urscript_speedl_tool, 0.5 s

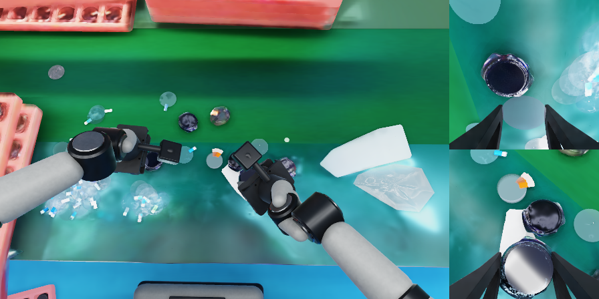R 38 743 187, -43 79 43, 72 1 70, 46. L -212 748 229, 0 100 -2, -11 -2 -99, 39. Camera 794, -2 95 32, 100 2 0

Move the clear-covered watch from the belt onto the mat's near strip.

speedl(in_tool([-0.010, -0.058, -0.005, 0.08, 0.00, -0.11]), a=5) # right
rq_move(139) # right
speedl(in_tool([-0.037, 0.018, -0.003, 0.01, -0.01, -0.17]), a=5) # left
rq_move(160) # left
